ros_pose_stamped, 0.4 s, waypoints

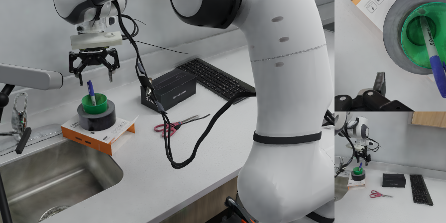R 676 53 158, -6 5 -100, 34 94 3, 82. Camera -166 416 645, 66 -50 -56, -61 -80 0
pose: {position: {x: 0.6755, y: 0.0533, z: 0.1578}, orientation: {x: -0.173, y: -0.984, z: -0.019, w: 0.031}}
gripper: {position: 0.0819}

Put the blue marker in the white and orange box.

pose: {position: {x: 0.6945, y: 0.0556, z: 0.1572}, orientation: {x: -0.203, y: -0.978, z: -0.014, w: 0.048}}
gripper: {position: 0.0820}
